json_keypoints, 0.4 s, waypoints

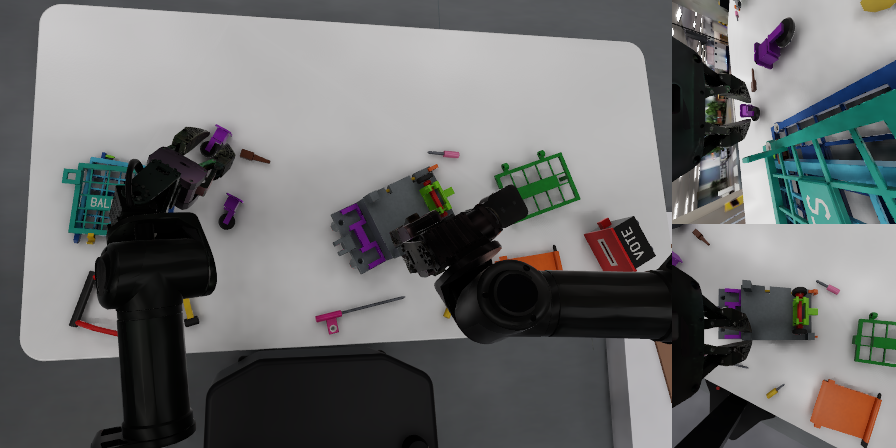R 381 -64 54, 4 -4 -100, -90 -44 -2, 16. L 577 249 23, 66 -38 -65, 50 86 0, 35. Camera 300 194 843, 15 -18 -97, -3 -98 18
{"right": {"points": [375.8, -58.1, 174.0, 397.0, -55.6, 54.6, 364.6, -71.4, 53.9]}, "left": {"points": [497.9, 294.9, 101.1, 590.5, 272.7, 23.1, 563.0, 225.4, 23.1]}}

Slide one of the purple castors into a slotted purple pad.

{"right": {"points": [375.9, -58.2, 174.0, 389.9, -59.2, 54.4, 371.9, -68.0, 54.1]}, "left": {"points": [497.1, 295.9, 102.4, 590.5, 274.2, 25.0, 562.8, 226.2, 24.9]}}
